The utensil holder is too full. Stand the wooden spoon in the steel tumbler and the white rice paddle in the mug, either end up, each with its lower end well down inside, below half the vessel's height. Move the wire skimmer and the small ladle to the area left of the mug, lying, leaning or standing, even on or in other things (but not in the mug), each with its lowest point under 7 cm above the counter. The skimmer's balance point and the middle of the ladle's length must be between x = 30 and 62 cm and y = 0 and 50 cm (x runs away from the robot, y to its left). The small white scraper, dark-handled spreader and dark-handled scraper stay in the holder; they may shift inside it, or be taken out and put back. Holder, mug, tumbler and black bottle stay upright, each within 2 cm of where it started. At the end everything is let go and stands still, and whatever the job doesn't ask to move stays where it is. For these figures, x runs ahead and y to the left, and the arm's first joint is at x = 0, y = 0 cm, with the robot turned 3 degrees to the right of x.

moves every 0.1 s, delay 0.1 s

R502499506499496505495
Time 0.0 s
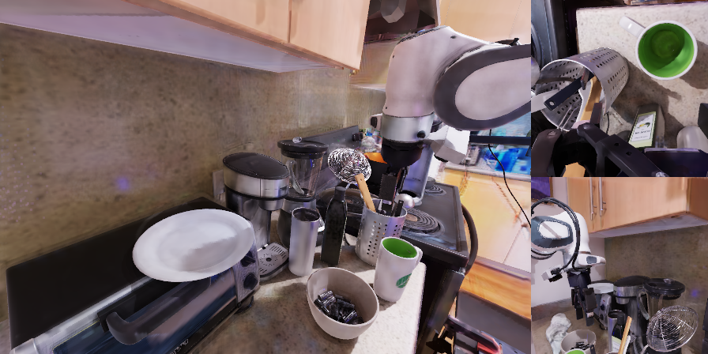C520 R580559370518597518436525427083e653465278

R504498511498492509495
R506497517497488515490
R508496518497486518494
R509494517497484520489
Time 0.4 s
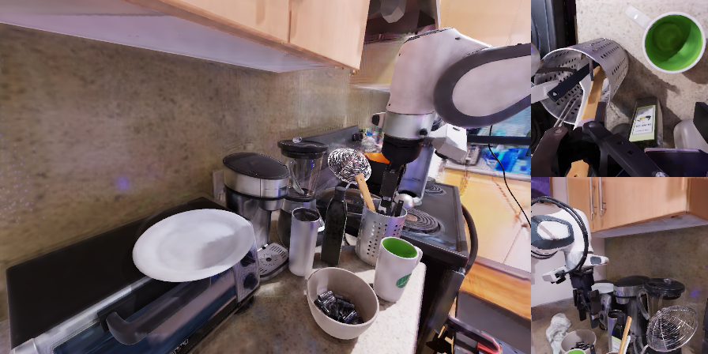C520 R581559374510598517439519423074e655465278

R509493516497483521495
R508493515497483522490
R507493515498483522495
R505493515498483522488
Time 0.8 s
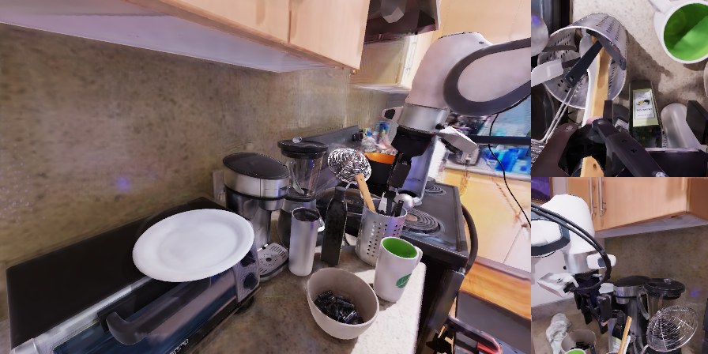C520 R584558381489599512449505414064e661466279

R504493515498483522492
R504492516498483522488
R504491518498483522494
R504491523498483521490
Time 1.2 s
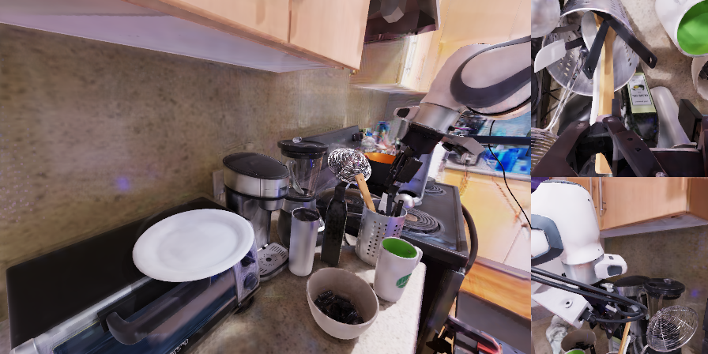C520 R587558387468594505464492407051e667468283

R504492527498483521495
R504497531498483519492
R504502533498485516495
R503504532498487513500
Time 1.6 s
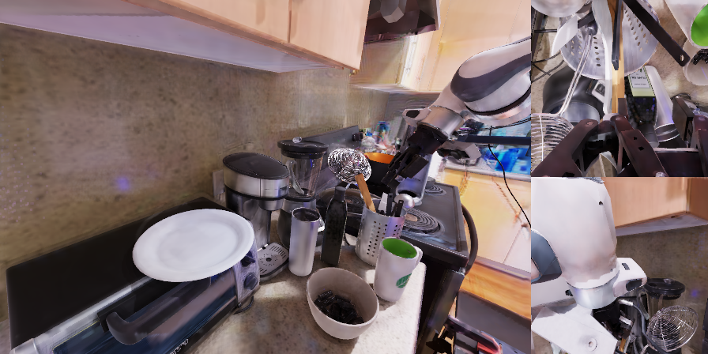C520 R589557393448585496481484403041e671469291

R500502524499491508500
R495504517500493504500
R492505511500495502500
R491506508500496502500
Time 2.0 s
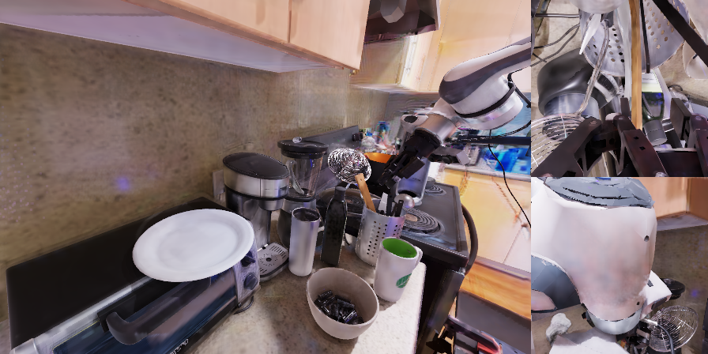C520 R590559399441580491491482402038e668468299

R492507507500497502500
R494506507500497502500
R495505507500498502500
R495504507501498503500
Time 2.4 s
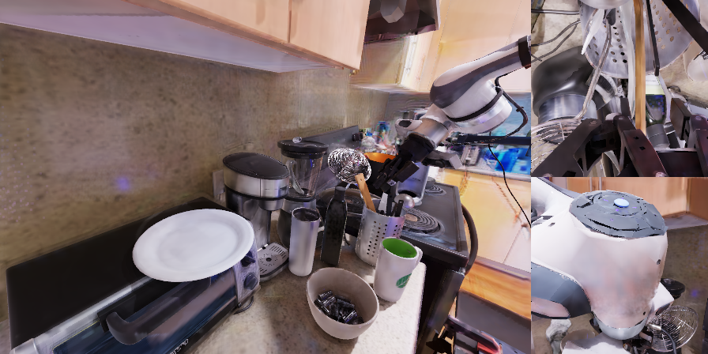C520 R587563400440579488493481402038e665468302

R495504507501498503500
R496501507
R497499507
R498497507
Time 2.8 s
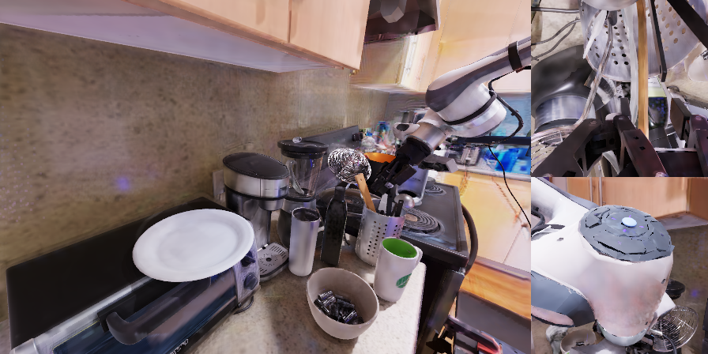C520 R586565400439578487495480402038e663467304

R499496506
R499496506
R499497505
R499498503
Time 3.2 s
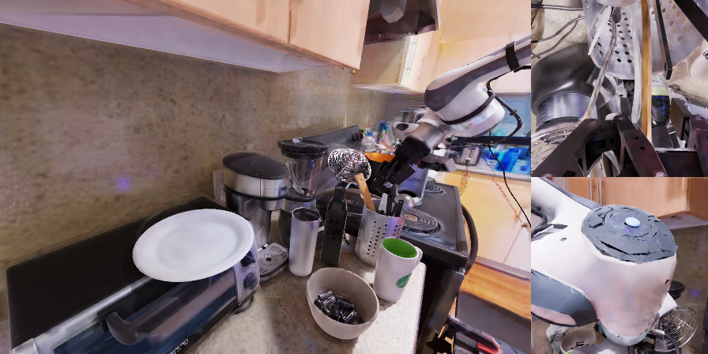C520 R586564401439578488495481402038e663467305

hold
hold
hold
hold
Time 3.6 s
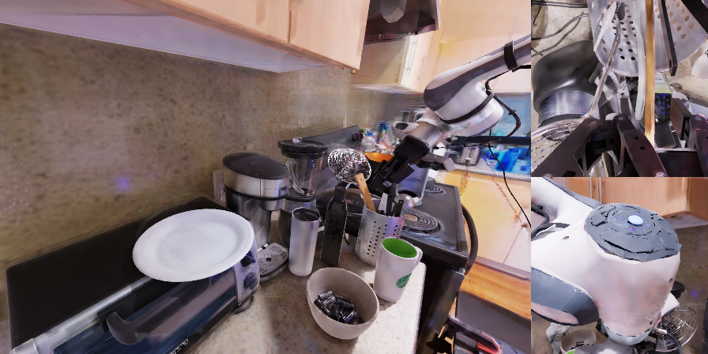C520 R586564402438578488496482402038e662467305

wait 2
R495505497499498500500
R490510496500497500500
R487514496500496499500
R490512498500497499500
R492512499
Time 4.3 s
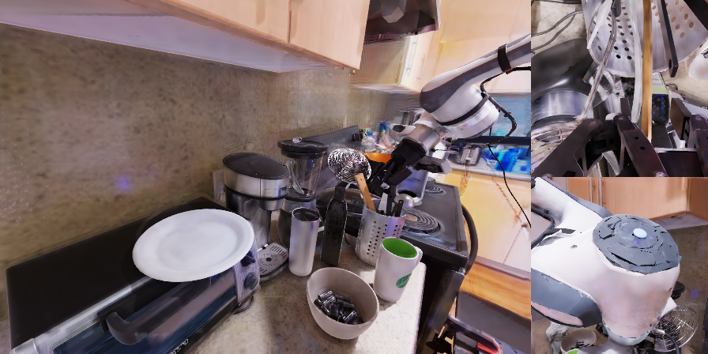C520 R583566401438577486499481402038e660467306

R494511501
R495510501
R495510501
R494510501
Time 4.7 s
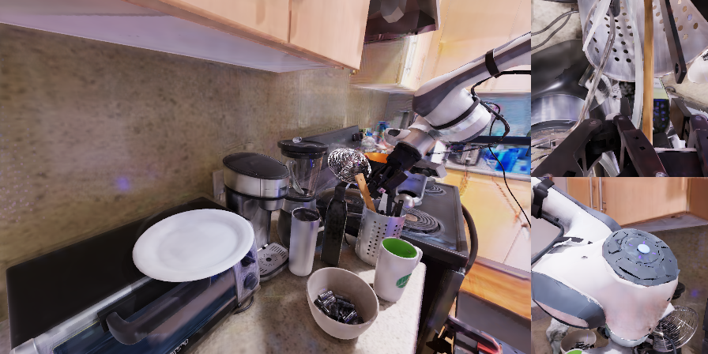C520 R581569400439577484500480402038e656467308

R494510501
R495510501
R497508502
R499506503
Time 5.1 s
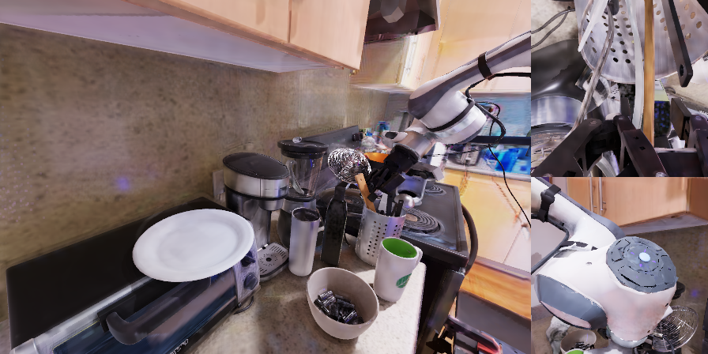C520 R579570399439577483501480402038e654466309

R500505503
R500504503
R500503503
R500503502
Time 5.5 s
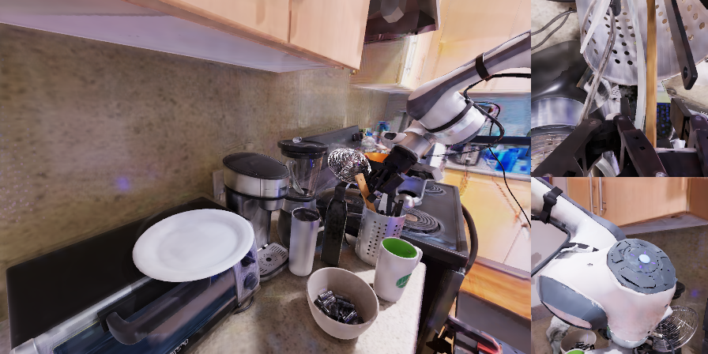C520 R579571400439578484501480402038e653466309

R500503500
R500503498
R500502498
hold
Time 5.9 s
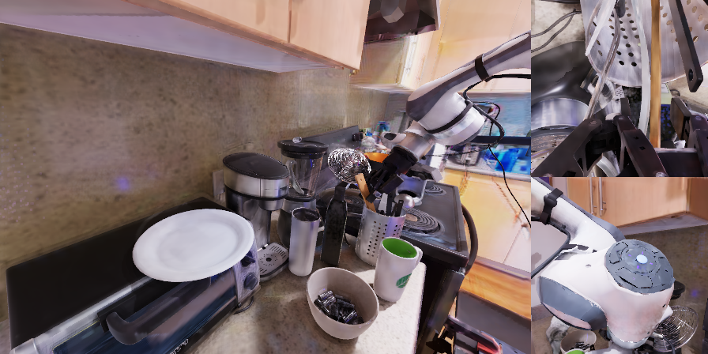C520 R579572400439578485500481402038e653466309

hold
hold
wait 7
R499499500500500500461
R499499499500500500461
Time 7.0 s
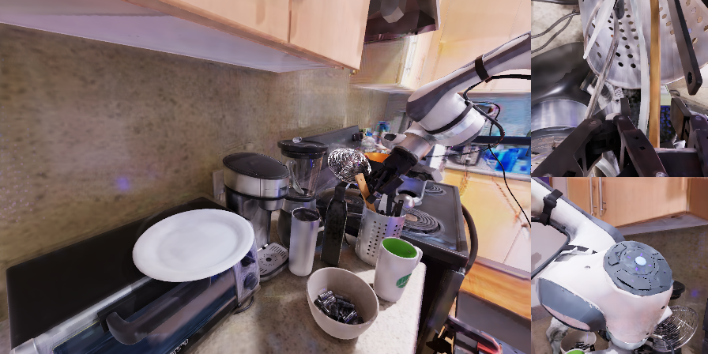C520 R579572400439578485500481402037e653466309

R500499499500500500463
R500500499500500500472
R501501500500500500480
R501501500500500499483
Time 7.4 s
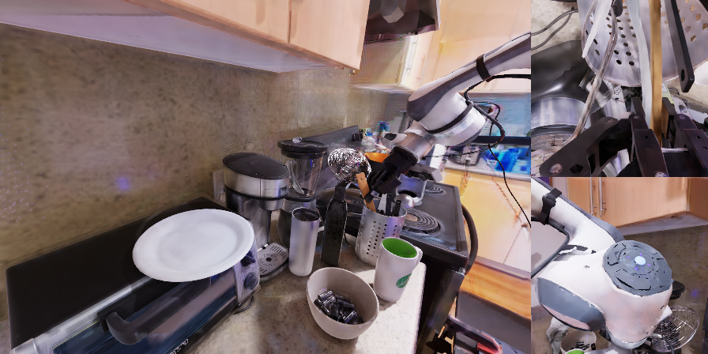C520 R579572400439578485500481402017e654466309

R501501500500500499483
R501501500500500499483
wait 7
R502501501
R502501501
R502501501
R502501501
R502501501
R502501501
R502501501
hold
hold
hold
R503491502501500502490
R504480504502500504490
R505470505503500507490
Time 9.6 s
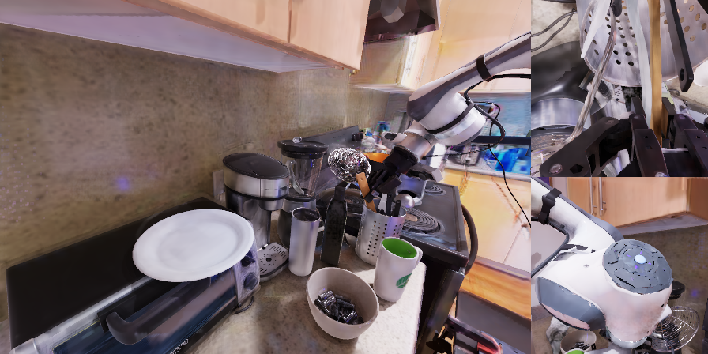C520 R579571400439578485500481402017e655466309

R502459505503501509490
R500452504503501512490
R498448502503500513490
R497444500503499513490
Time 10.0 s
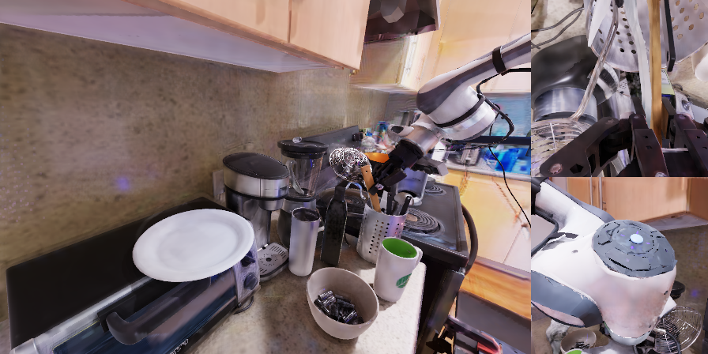C520 R582565403437577489499485401017e660467306

R497441498503499514490
R496438495503498514490
R496436492502498513490
R496436490502497513490
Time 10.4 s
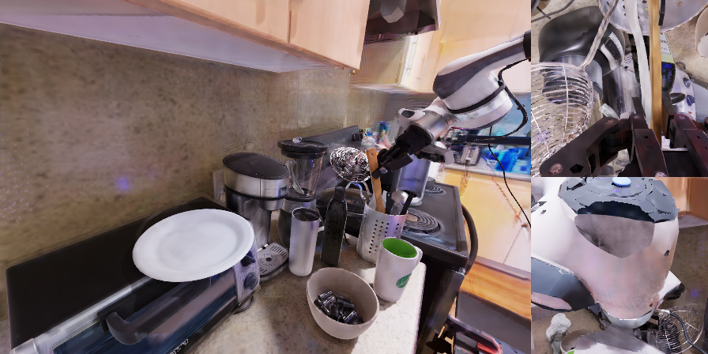C520 R583552405430571493499490401017e669469302

R496436488502497512490
R496430488502497512490
R496424488501497511490
R496417489501496511490
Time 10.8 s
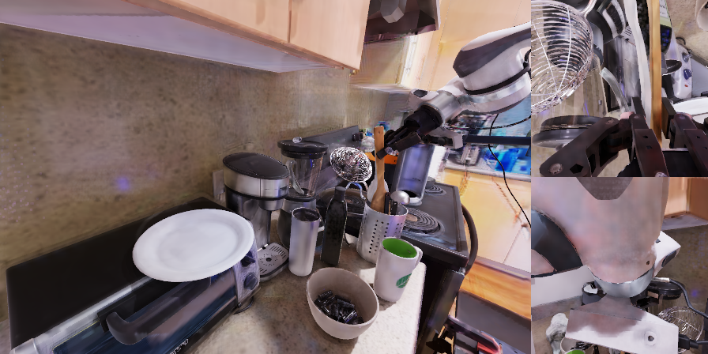C520 R583535405424565496500494400016e676471297

R497413489501496510490
R498413487502493508490
R500413484503491507490
R500435470504488506490
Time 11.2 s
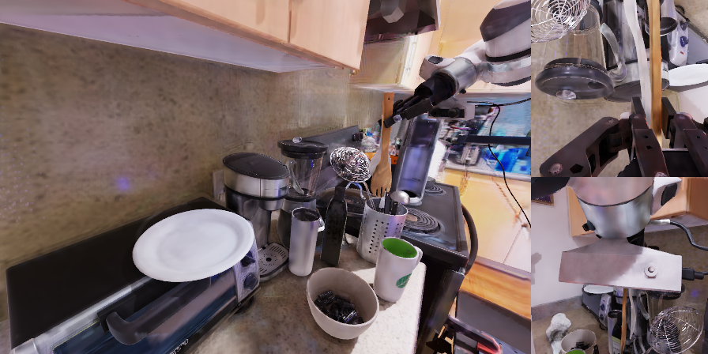C520 R584512404420559497502498400016e681473294

R499456458505487505490
R498475448505486504490
R498489442504486504490
R497498438504485505490
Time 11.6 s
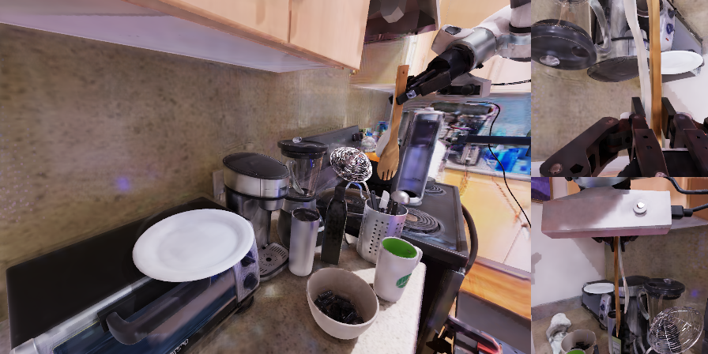C520 R584499396419558493511504401016e685476291

R497503436505485506490
R497503447504487506490
R498504447505487506490
R499505445505487505490
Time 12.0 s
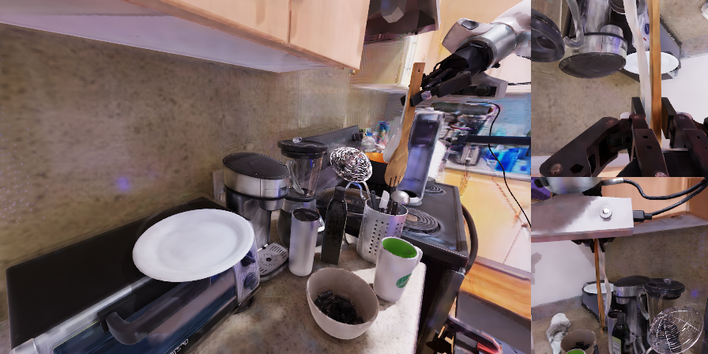C520 R584500383419558488521508402016e691480285

R498506440506486505490
R498504449504488505490
R499506449504488505490
R500510447505487505490
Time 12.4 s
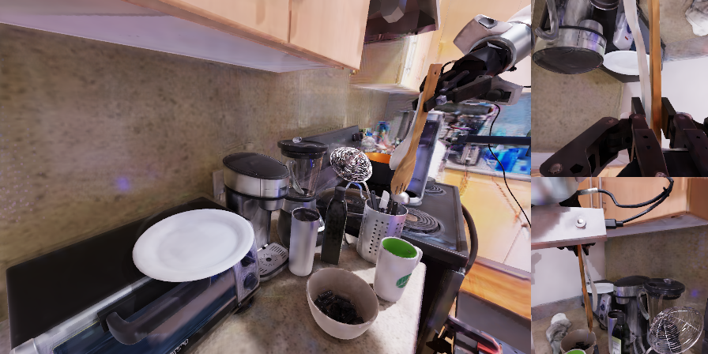C520 R584503371420558483528512405016e696485279

R500514443505486505490
R500510452504488505490
R500519459503490505490
R500526465503491505490
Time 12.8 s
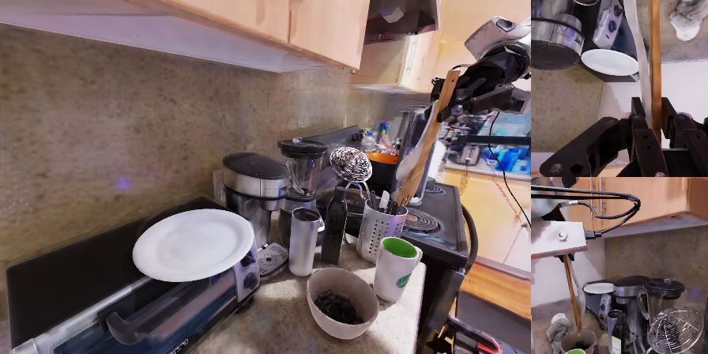C520 R584507360421558479536516408016e700490274

R499531469503492505490
R498528473502493505490
R498524481502495506490
R498519486501496506490
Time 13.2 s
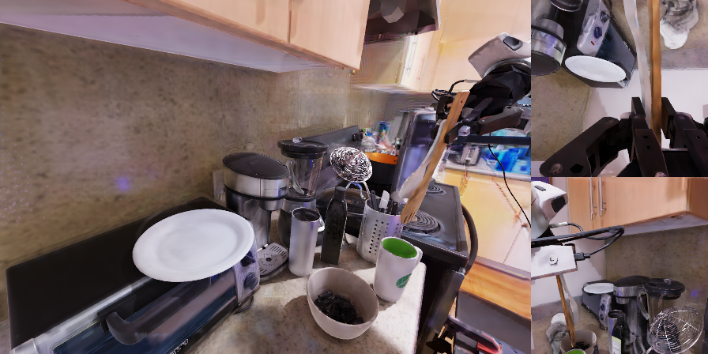C520 R585516354422559477540518410016e702494270

R498516490501496506490
R498512491501496506490
R497509492500497506490
R497507492500497506490
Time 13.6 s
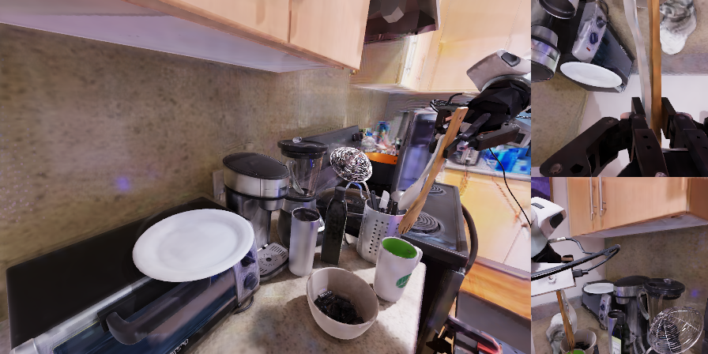C520 R585523352422558476541519411016e703496269

R498506492500497505490
R498505493501497505490
R498505493501497505490
R498502493501497505490
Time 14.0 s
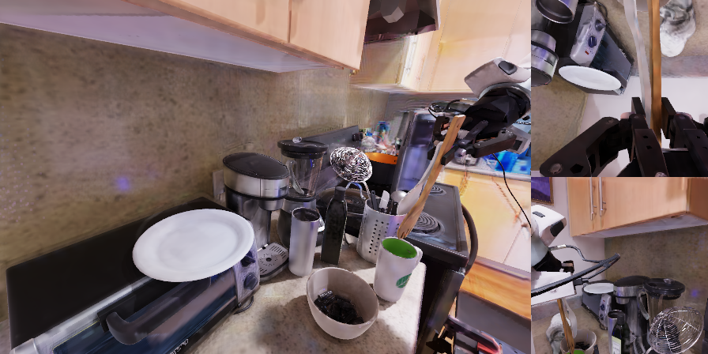C520 R585526352422558476541519411016e703496269

R498499493500497506490
R498497493500497506490
R498496493500497506490
R498495493500497506490
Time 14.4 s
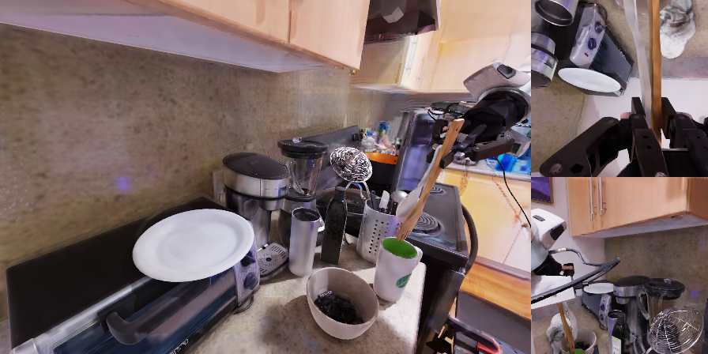C520 R585528352422558476541519411016e703496268

R498495493500497505490
R497495493500497505490
R497495494499498504490
R497495495499498503490
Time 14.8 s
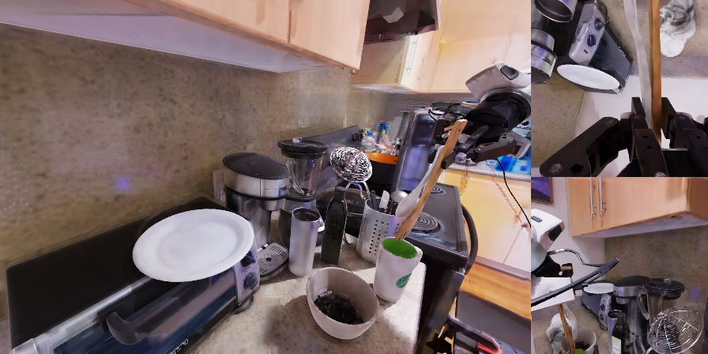C520 R585528351421557476542521412016e704497268

R497496497
R498498498
R498499499
hold
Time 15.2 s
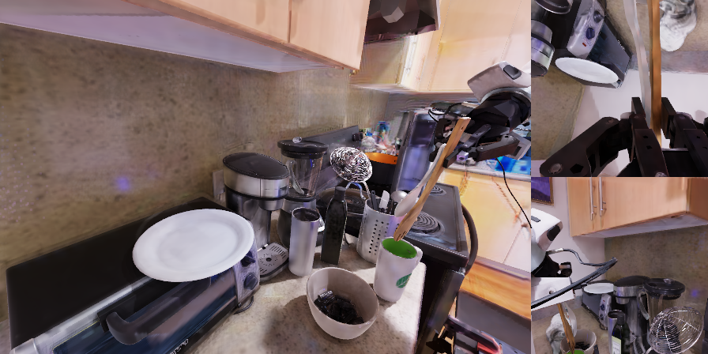C520 R584526350420555474543521412016e705498268

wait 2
R501500502
R501500502
R501500502
R501500502
R501500502
R501500502
R501513502
R501526501
R501539501
R500548500
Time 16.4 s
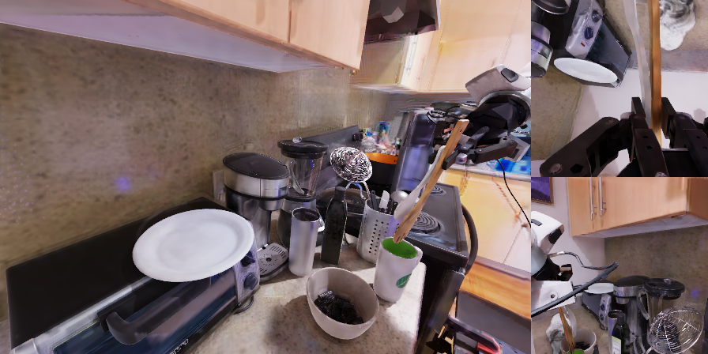C520 R584529350420554473543520412016e705498269

R500552500
R500553500502501499490
R501553500503502499490
R501553499503501499490
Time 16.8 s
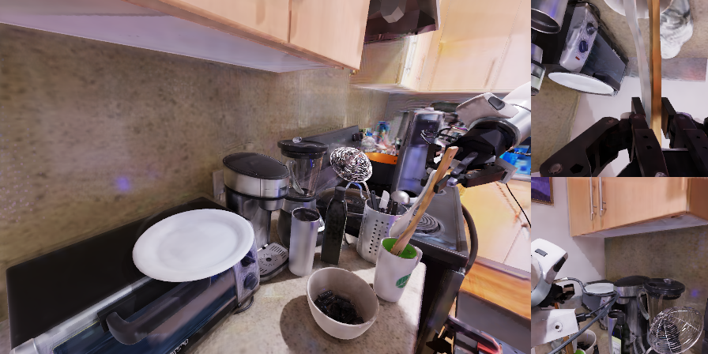C520 R584541350420553472544519412016e705497271

R501539498503501499490
R501536498503501499490
R501533499503501499490
R502533499503501499490
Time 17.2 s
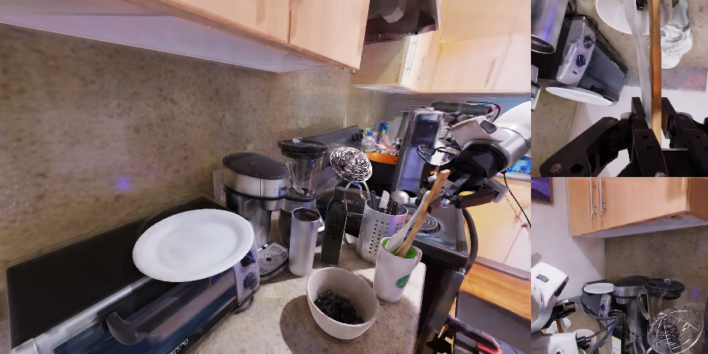C520 R584552350420553473543519412016e705496272

R502527498503500498490
R501524498503500498490e496494500
R501521499503500498490
R501520499
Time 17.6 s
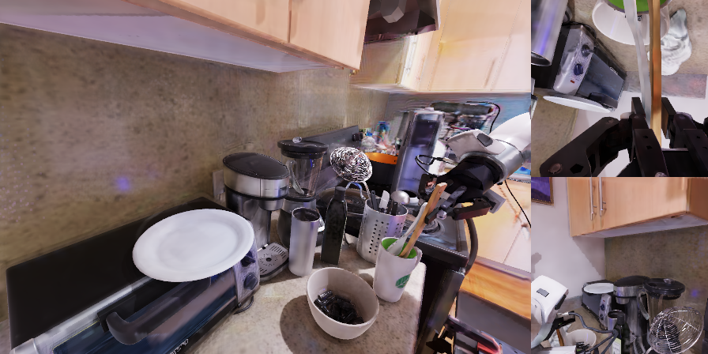C520 R584558350420553473543519412016e704495273

R501519499
R500518499
R500517499
R499516499
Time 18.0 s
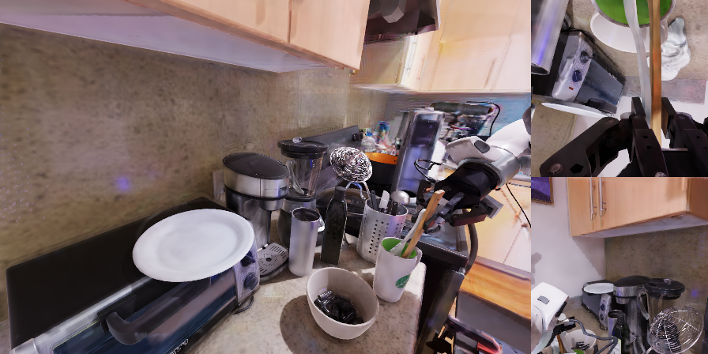C520 R585562350420554473543519412016e703494274

R499514499
R499511499
R499508499
R499507499
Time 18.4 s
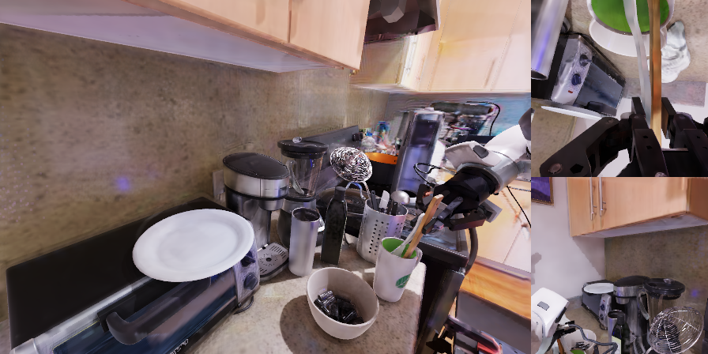C520 R585564350420554473543519412016e703493274

R498506499
R499505498
R499504499
R500501499
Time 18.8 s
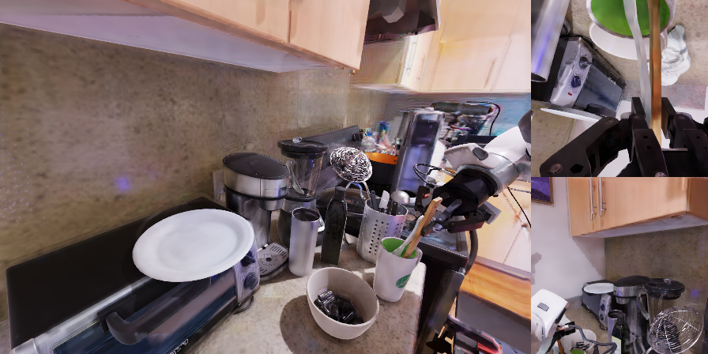C520 R584566350421555474543520412016e703493275

R500501499501500500515
R500501500500500500515
R500501500500500501515
R500499499500500501509
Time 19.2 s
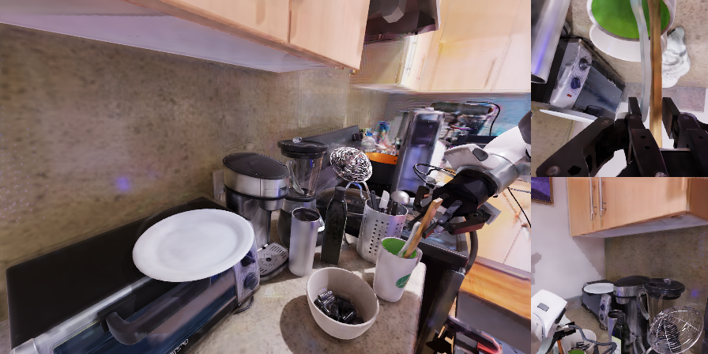C520 R585566350421555474543521412022e703493275

R499498499
R499497499
R499497499
R499497499
R499497499
R499498499
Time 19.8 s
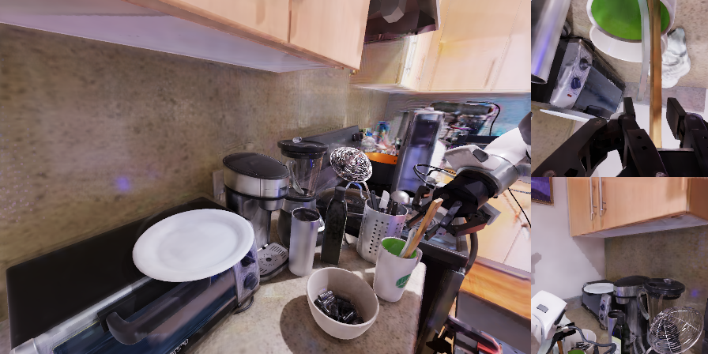C520 R585566350421555474543521412032e703493275

R500498499
hold
R499492496502502495500
R498486493504503489500
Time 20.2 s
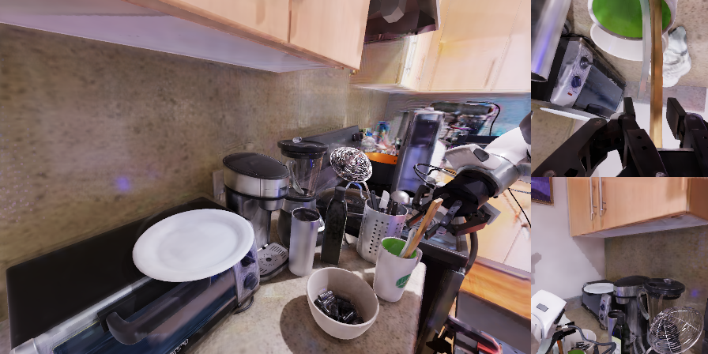C520 R584566350420555475543522412031e703494274

R498481490506504484500
R500480489507506481500
R503487491505505486500
R505495493502504491500
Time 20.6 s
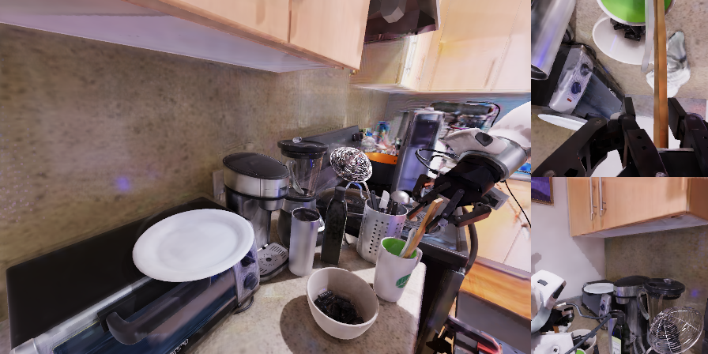C520 R582560348427566481544523413032e701493268

R506501495500502495500
R505503496498501497500
R505503496498501497500
R505503496498501497500
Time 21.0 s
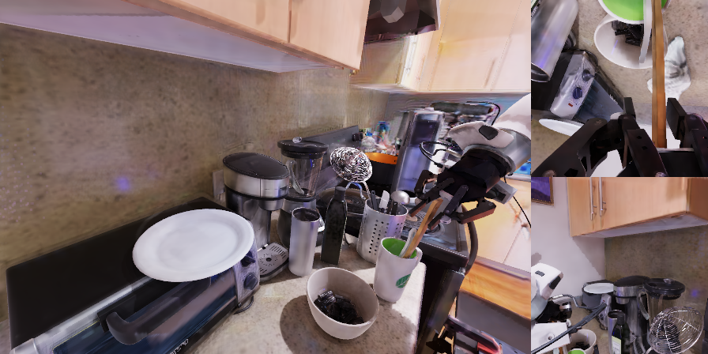C520 R582559348430569484543523413032e700494264

R504502497
R503501498
hold
hold
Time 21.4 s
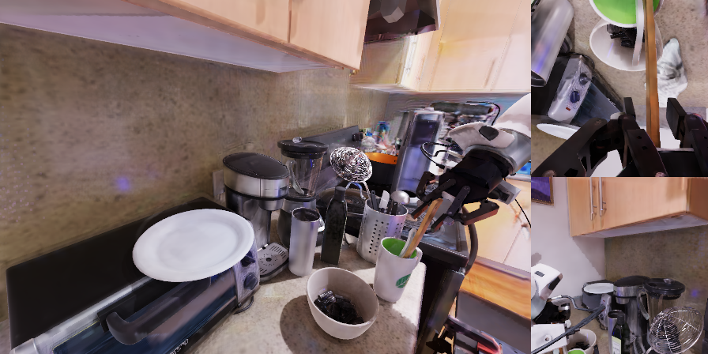C520 R583559347431570483543521412031e700494263

hold
hold
hold
R499500500500500501468
R499500500500500501468
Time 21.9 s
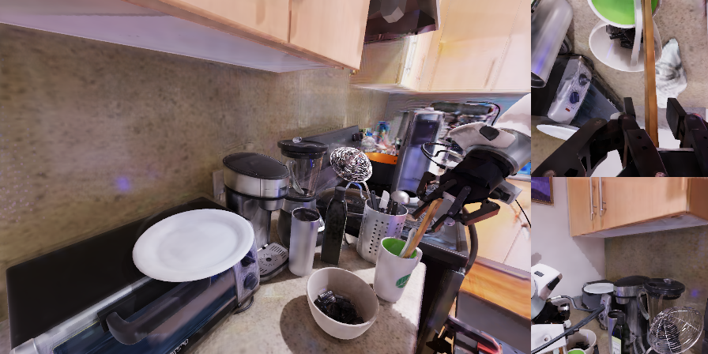C520 R583559347431571483543520412030e699494263

R499500500500500500470
R500500501500500500479
R500500501500500500488
R500500501500500500490
